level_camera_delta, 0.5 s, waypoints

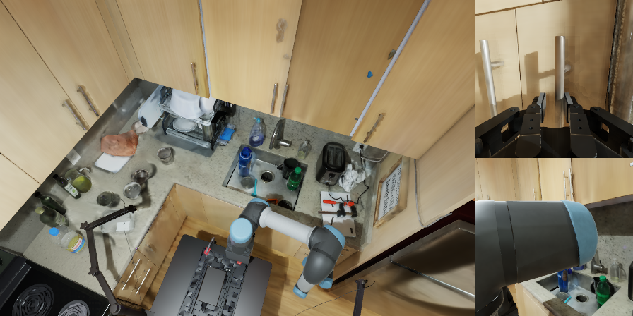R 591 1799 492, 34 41 85, 15 -91 38, 23. Camera 1876, 0 84 54, 100 0 0

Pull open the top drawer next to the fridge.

R488494469445505517499
